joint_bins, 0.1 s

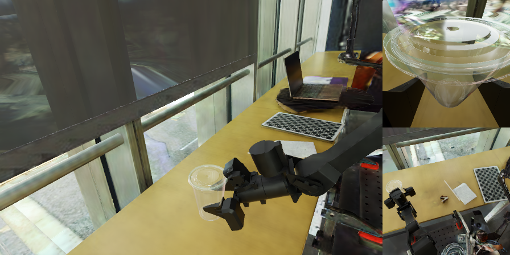R joints 19 140 90 27 0 0, 612 206 56, 87 29 -39, 31 -95 1, 74. Camera 353 596 473, 56 -72 -41, -81 -58 -9

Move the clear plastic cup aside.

128 129 128 128 128 128 255
